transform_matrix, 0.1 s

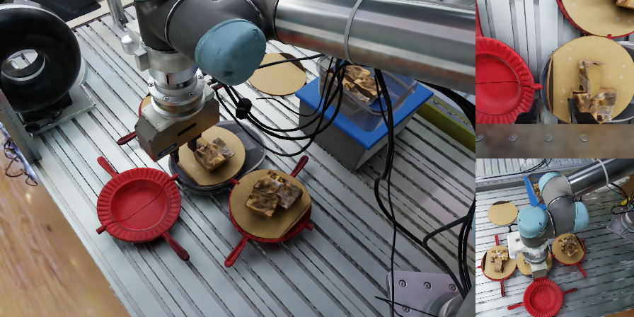R 558 164 98, 0 -1 -100, -1 -100 1, 31. Camera 141 399 729, 44 -39 -81, -65 -76 2
matrix: 1.000 -0.007 0.005 0.558 -0.007 -1.000 -0.006 0.164 0.005 0.006 -1.000 0.098; gripper: 0.031

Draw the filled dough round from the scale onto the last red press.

matrix: 1.000 -0.006 0.005 0.560 -0.006 -1.000 -0.007 0.169 0.005 0.007 -1.000 0.085
